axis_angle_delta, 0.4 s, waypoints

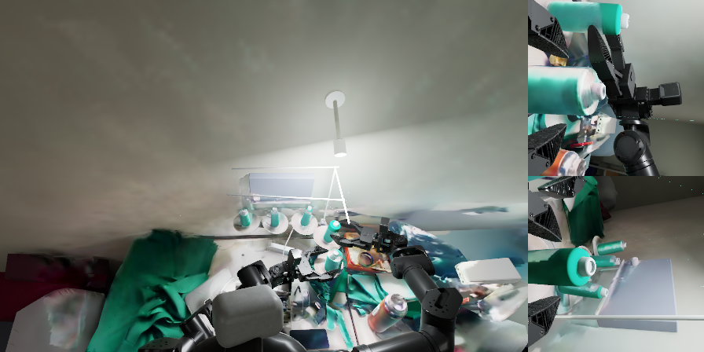R 523 -351 347, 47 86 -21, 87 -49 -6, 69. L 388 -325 337, 28 -95 -11, -96 -29 7, 82. Camera -69 -56 1338, 68 0 -73, -2 -100 -2

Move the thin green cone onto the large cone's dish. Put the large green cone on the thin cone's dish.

right position: 0.0 0.4 -0.2; rotation: 0.06 0.70 0.71 0.5; gripper: 0.0
left position: 0.1 -0.3 0.0; rotation: -0.28 -0.76 -0.58 0.5; gripper: 1.7
